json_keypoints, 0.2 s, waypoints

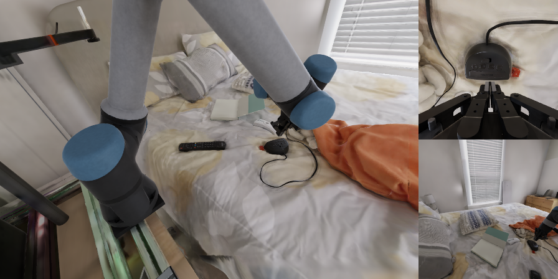R 564 -114 86, 14 33 -93, -92 39 0, 1. Camera 35 -384 502, 45 65 -61, 77 -63 -12
{"arm": {"points": [547.2, -153.2, 198.3, 573.3, -117.9, 86.1, 553.7, -109.7, 86.1]}}

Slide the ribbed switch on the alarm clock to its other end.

{"arm": {"points": [548.0, -164.4, 179.3, 574.1, -124.1, 68.9, 555.2, -116.3, 69.2]}}
